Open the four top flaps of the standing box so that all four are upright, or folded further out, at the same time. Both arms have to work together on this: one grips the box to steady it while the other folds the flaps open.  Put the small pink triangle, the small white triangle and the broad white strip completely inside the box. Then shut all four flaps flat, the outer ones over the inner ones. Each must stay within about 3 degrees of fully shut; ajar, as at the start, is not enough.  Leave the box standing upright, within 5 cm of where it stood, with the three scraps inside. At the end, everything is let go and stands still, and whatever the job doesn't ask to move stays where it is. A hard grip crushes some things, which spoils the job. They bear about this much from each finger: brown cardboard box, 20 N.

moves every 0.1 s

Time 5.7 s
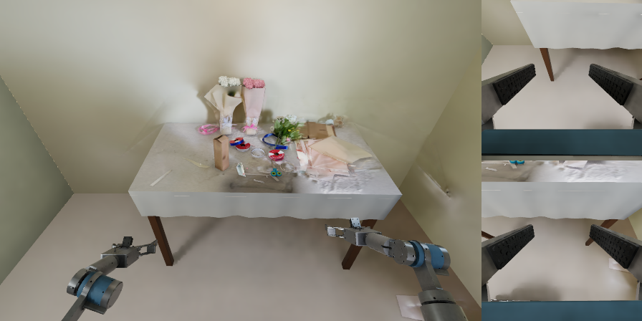C537 R601695397497569572600502502093e608643254 L409704387501567574600499499092e401645242 E500537

R492498497500498500500 L506493497498502501500 B500500501
R481497493501496500500 L511488493495504502500
R465494486502493501500 L522474485490507503483
R451490480502491501500 L530463479486510505483
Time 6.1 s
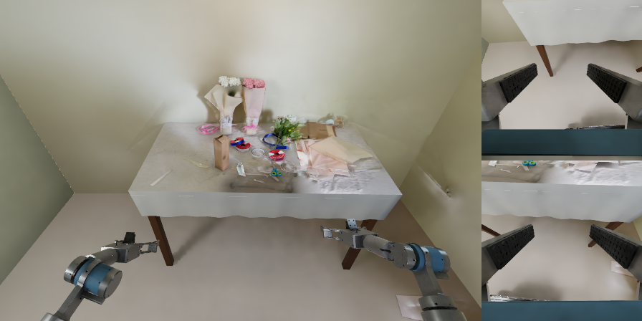C537 R592692394492568573600502509093e608643251 L415696382503575566600503492081e400644248 E500537

R444488477503489501500 L535456478485512505475
R442488476503488502500 L535455477484512505486
R443488476502489502500 L535452479484512505478
R443488476503489501500 L534454477484512506485
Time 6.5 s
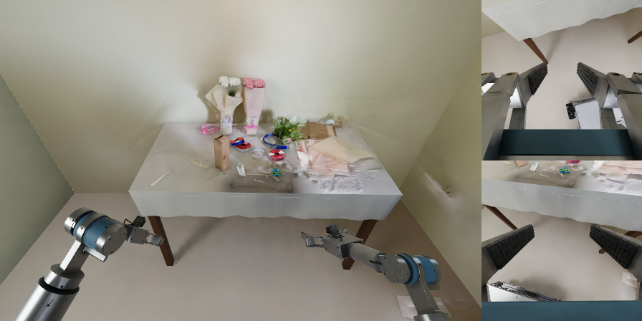C537 R569686384478564573597503526093e606644244 L429676371506589544596506473051e402639271 E500537

R442487476503489501500 L535451478484513506477
R442487475502489502500 L534451478484513506486
R442486476503488502500 L535451478485512506478
R442486476503488501500 L535452477485512506486
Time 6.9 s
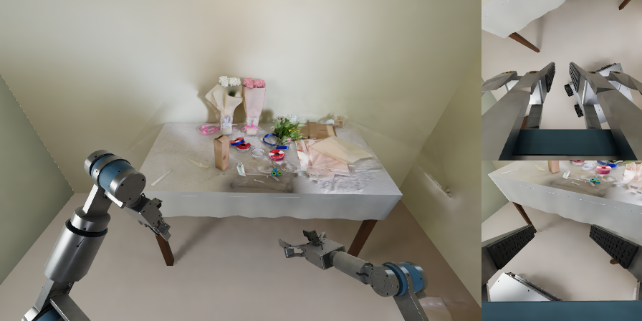C537 R545680375465561571591503542093e603645240 L445656361504598521589505454023e415624296 E500537

R442486476503489502500 L533452478485512505481
R442486476503489502500 L532454479485512505489e526449540
R443486476503488501500 L525467485490509503488e511461529
R442485476503488502500 L514478492494506502500
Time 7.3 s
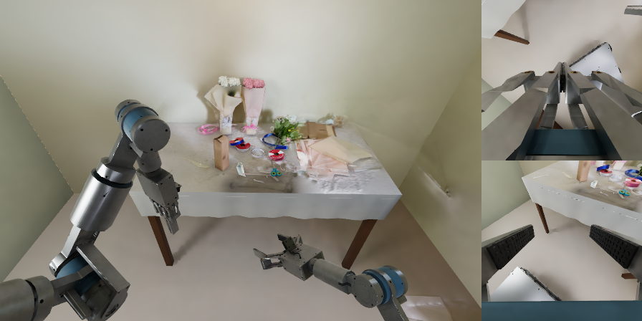C537 R521675365452558566582503557093e599645239 L457640353501600502581501442000e425607310 E500537

R442485476503489502500 L506491496497503502500
R442485476503489502500 L502498500
R442484476503489502500 Le482494507
R442485475502488502500 Le477493509
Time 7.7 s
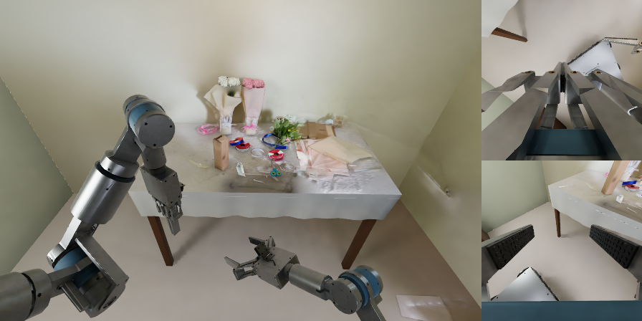C537 R497667355440553559571502571093e593645241 L458639352499600500581500441000e424604312 E500537

R445485476502489502500 L498501499
R447485478503490501500
R461490483502493501500 Le482492507
R476493489501495501500 Le476490509
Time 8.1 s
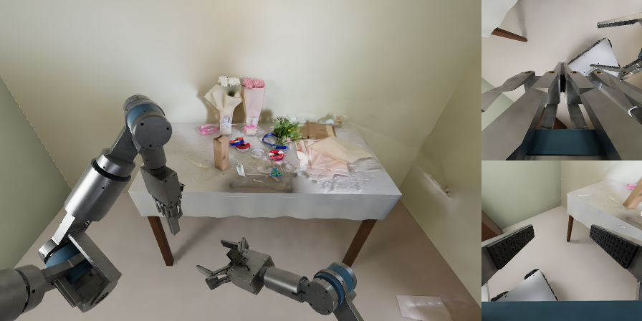C537 R478662348431551552561500579093e587645245 L458639352499600500580501440000e420603314 E500537

R487496494
R495498497
R497499498
R497500498
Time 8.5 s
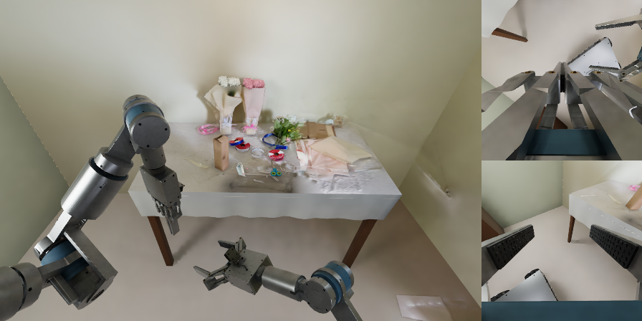C537 R477662347431551552560500580093e587645246 L458639352499600500580501440000e418602315 E500537

R497500497
R496499497
R498499499
hold
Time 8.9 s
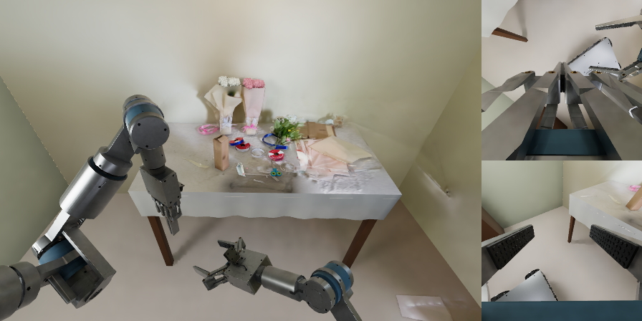C537 R477662347431550551560500580093e587645246 L458639352499600500580501440000e417601315 E500537

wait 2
B505499500
B510499500
B515498500
B518497500
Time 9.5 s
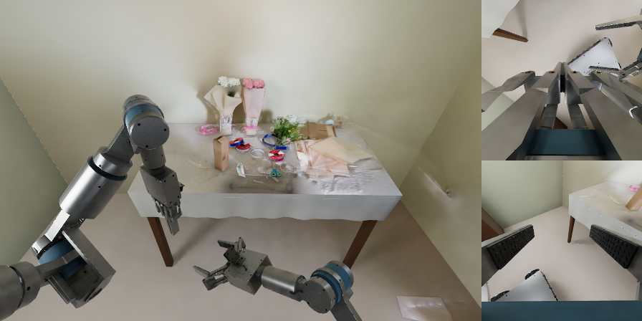C537 R477662347431550551560500580093e587645246 L458639352499600500580501440000e417601315 E500537

B519497500
B519496500
B520496500
B520496500
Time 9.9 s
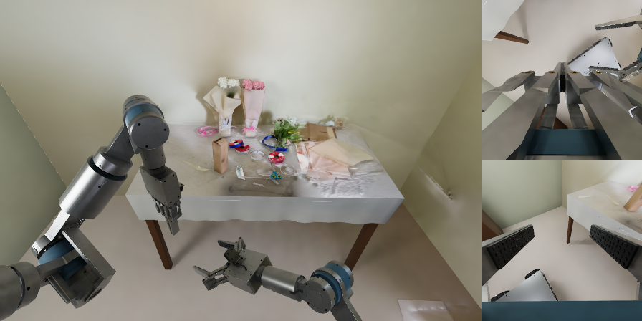C537 R473660346431550551560500580093e583643245 L454637351499600500580501440000e413600314 E500537

B520496500
B520497500
B519497500
B519497500
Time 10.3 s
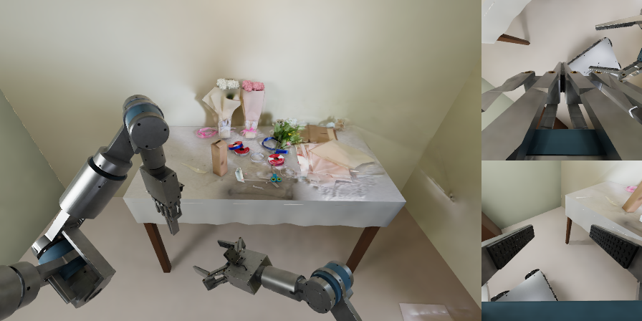C537 R469664345431550552560500580093e579647243 L450642350499600500580501440000e409604313 E500537

B519496500
B519496500
B520496500
B520496500
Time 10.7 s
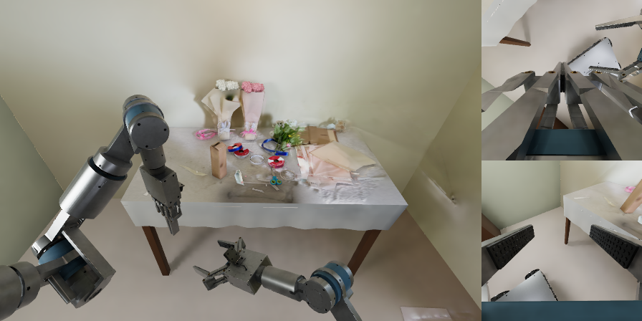C538 R468661341431550552561500580093e577644239 L449638346499600500579501439000e408601310 E500537

B520496500
B520496500
B520497500
B519497500
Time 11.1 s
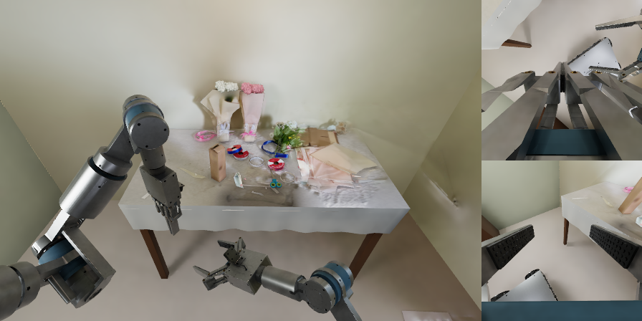C537 R469663346430550551559500581093e580646245 L450641350499600500580501441000e410603313 E500537

B519497500
B519496500
B519496500
B520496501
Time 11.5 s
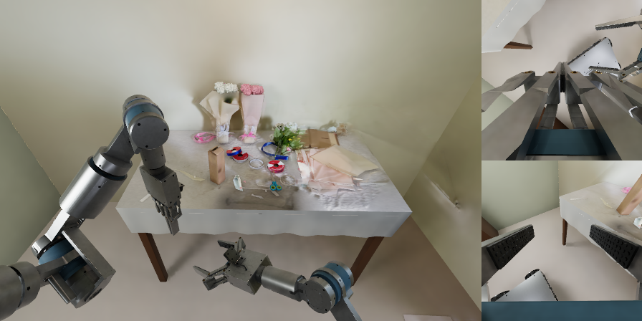C538 R471660344431550552560500580093e581643243 L452637349499600500580501440000e411600312 E500537

B520496500
B520496500
B520496500
B519497500
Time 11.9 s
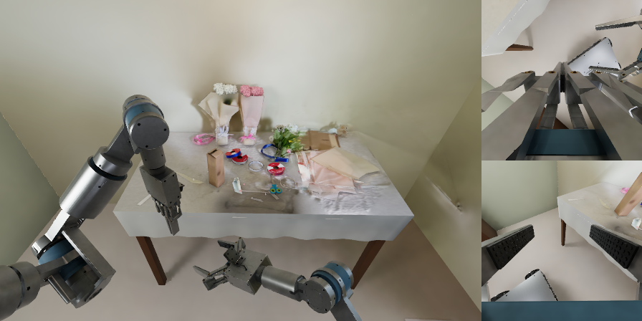C537 R472661344431550552560500580093e582644242 L453639349499600500580501440000e412601312 E500537

B519497500
B519497500
B519496500
B520496500
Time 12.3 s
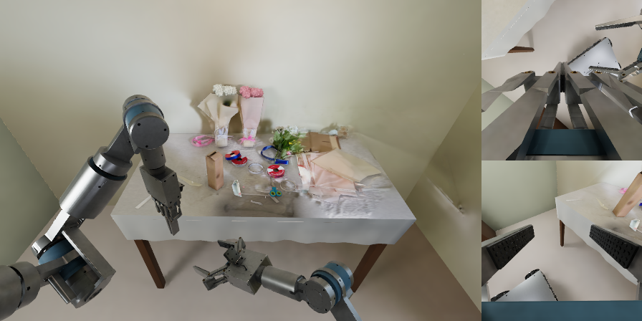C537 R471661340431550551560500580093e581644239 L452638345499600500580501440000e412600308 E500537

B520496500
B520496500
B520496500
B519496500
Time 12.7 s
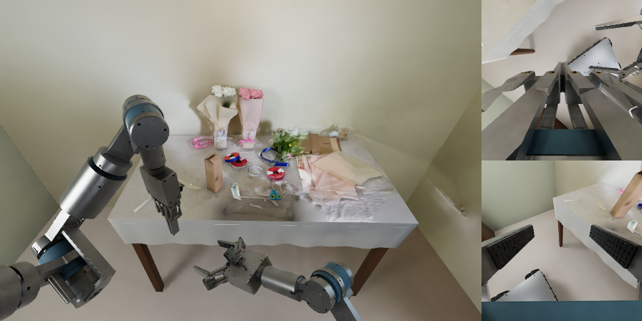C537 R473662348431550552561500580093e582645246 L454639353499600500579501439000e413602316 E500537

B519497500
B519497500
B520497500
B520496500
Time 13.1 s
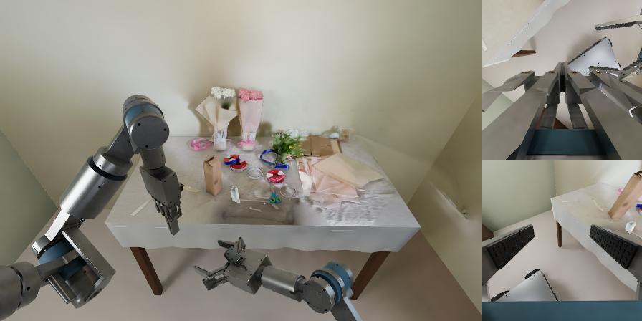C537 R469659347431550552561500580093e578642245 L450636352499600500579501439000e409598316 E500537

B520496500
B520496500
B519496500
B519496500
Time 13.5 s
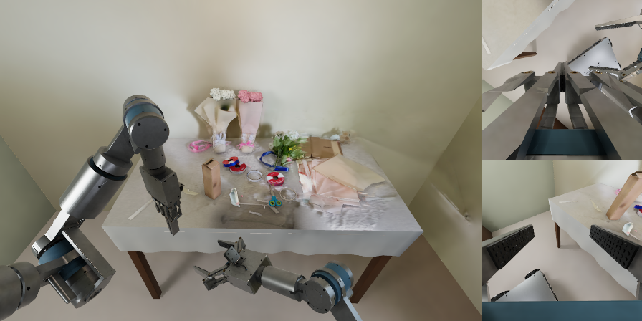C537 R474661346431550552560500580093e583643244 L454638351499600500580501440000e414600314 E500537

B519496500
B519497500
B520497500
B520497500
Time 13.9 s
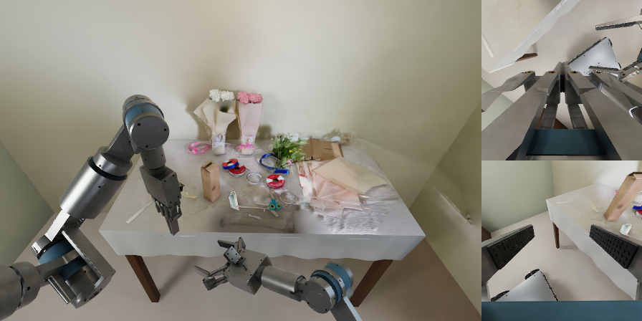C537 R472660342431550552560500580093e582643241 L453638347499600500580501440000e412600310 E500537

B520496500
B520496500
B519496500
B519496500
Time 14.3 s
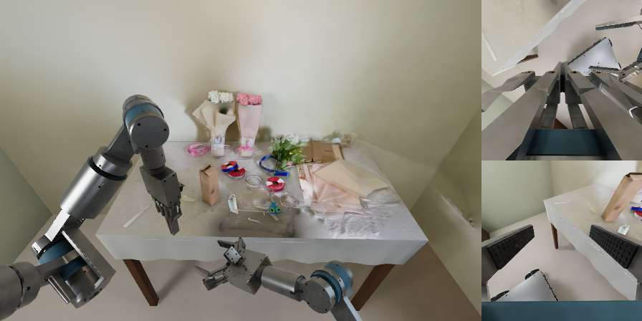C537 R471660344431550552560500580093e580643243 L452637349499600500580501440000e411600313 E500537

B519496500
B520496500
B520497500
B520497500
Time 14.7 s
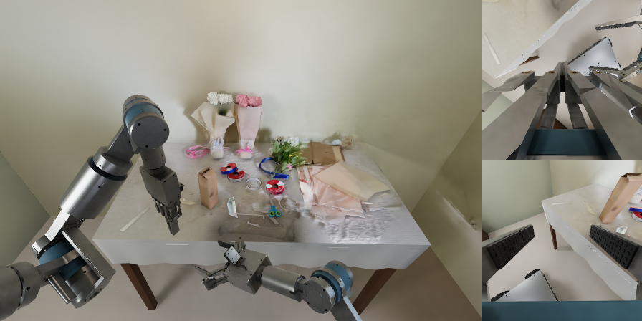C538 R473662344431550552560500580093e582644241 L454639349499600500580501439000e413601312 E500537

B520497500
B519496500
B519496500
B519496500
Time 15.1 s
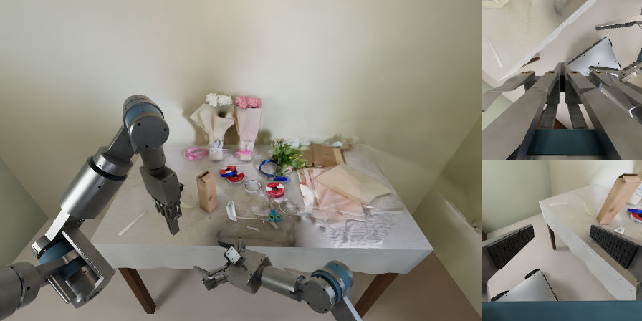C537 R474660343431550552560500580093e583643242 L455637348499600500580501440000e414599311 E500537

B519496500
B520496500
B520496500
B520497500
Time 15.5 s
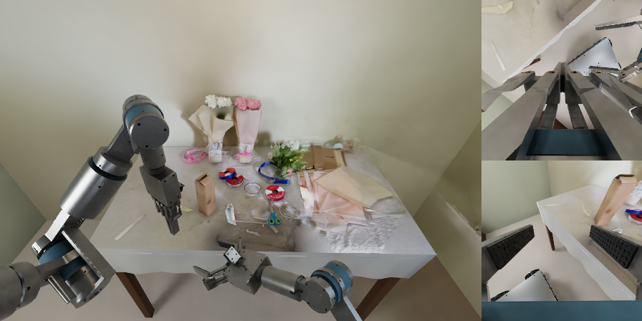C538 R469660340431550552560500580093e579643239 L450637345499600500580501440000e409599308 E500537

B520497500
B519497500
B519496500
B519496500
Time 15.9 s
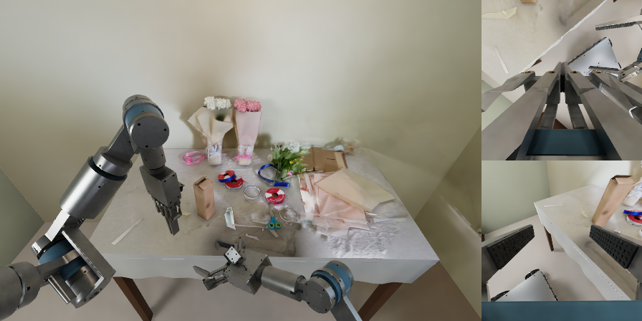C537 R473660344431550551560500580093e582643243 L453638349499600500580501440000e413600312 E500537

B519496500
B520496500
B520496500
B520496500
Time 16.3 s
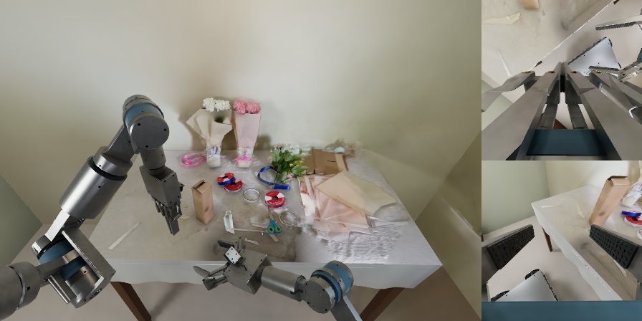C537 R470659344430550551559500580093e580642243 L451636349499600500580501441000e410598312 E500537

B520497500
B519497500
B519497500
B519496500
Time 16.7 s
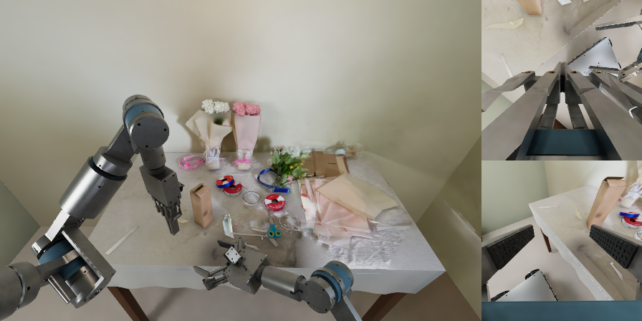C537 R472660343431550551560500580093e582643242 L452638348499600500580501440000e412600311 E500537

B519496500
B520496500
B520496500
B520496500
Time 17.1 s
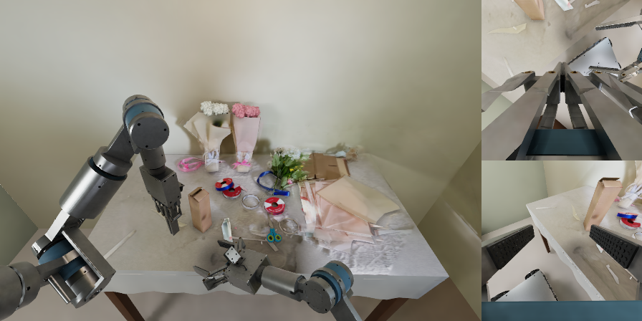C537 R470662345431550552560500580093e579645243 L450639350499600500580501440000e410602313 E500537

B520496500
B519497500
B519497500
B519497500
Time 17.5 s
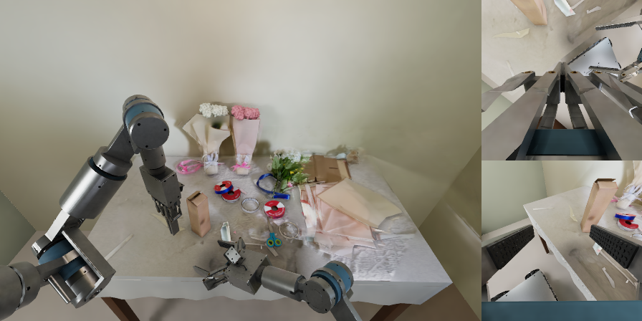C537 R472660344430550551559500580093e582643243 L453638348499600500580501440000e412600311 E500537

B519496500
B520496500
B520496500
B520496500
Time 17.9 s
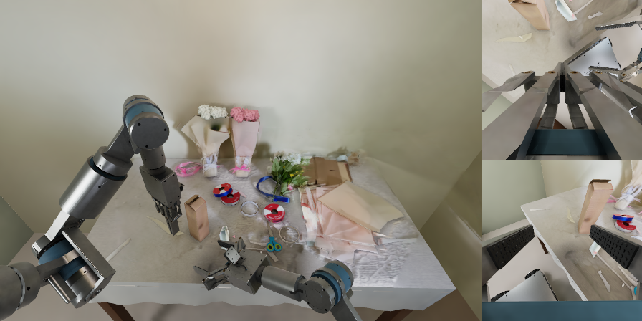C537 R473661345431550552560500580093e583644243 L454638350499600500580501440000e413600313 E500537

B520496500
B520496500
B519497500
B519497500
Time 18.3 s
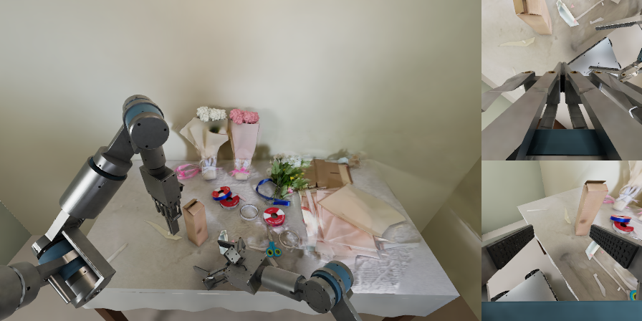C538 R473660344431550551560500580093e583643243 L454637349499600500580501440000e413600312 E500537

B519497500
B519496500
B520496500
B520496500
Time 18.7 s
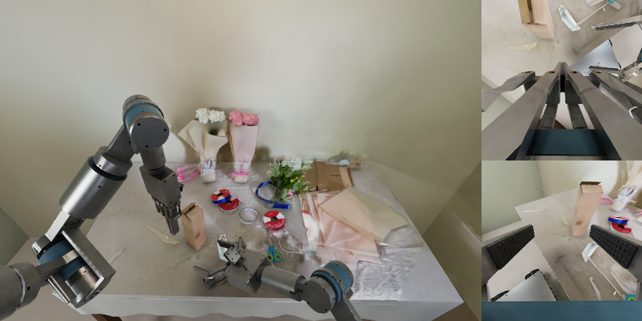C537 R472661344430550551559500581093e582644244 L452638349499600500581501441000e412600311 E500537

B520496500
B520496500
B519496500
B519496500
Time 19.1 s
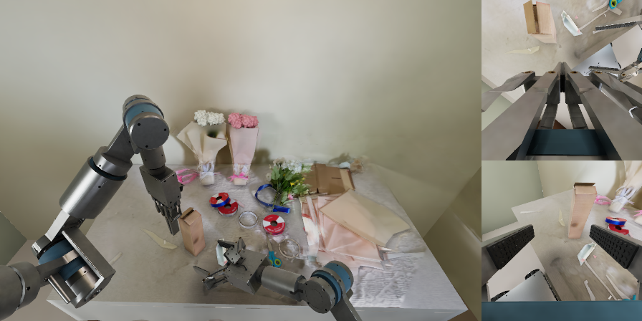C538 R473662345431550552560500580093e583645243 L454639349499600500580501440000e413602313 E500537

B519497500
B520497500
B520497500
B520496500
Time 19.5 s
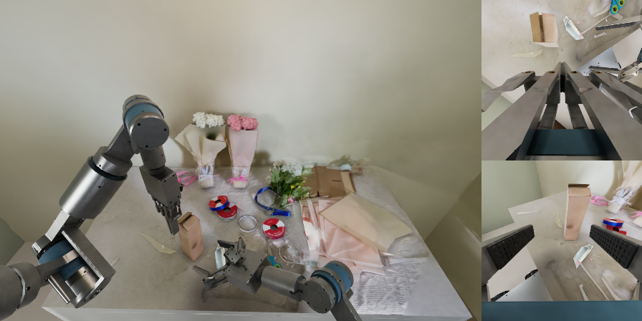C537 R472664343431550552560500580093e582647242 L453642348499600500580501440000e412604311 E500537

B520496500
B519496500
B519496500
B519496500
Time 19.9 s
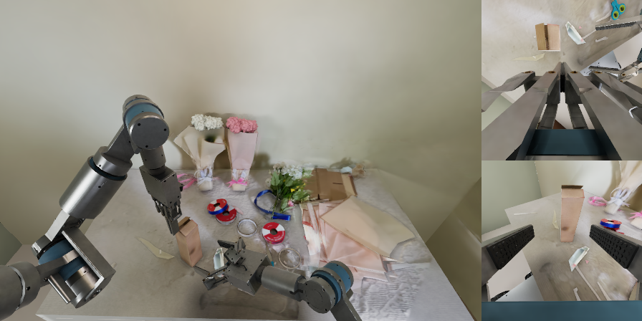C538 R472663344431550552560500580093e581646242 L452641349499600500580501440000e412603312 E500537

B519496500
B520497500
B520497500
B520497500
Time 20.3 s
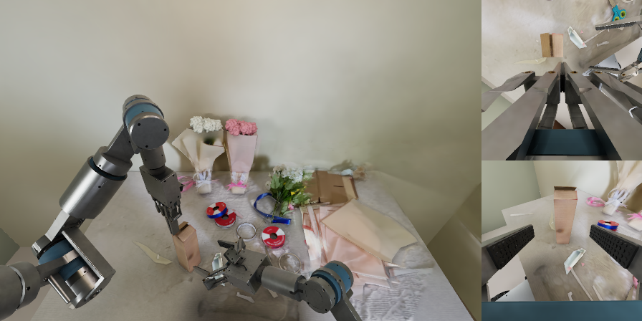C537 R473657345431550552560500580093e582640243 L454634350499600500580501439000e413597313 E500537

B520496500
B519496500
B519496500
B519496500
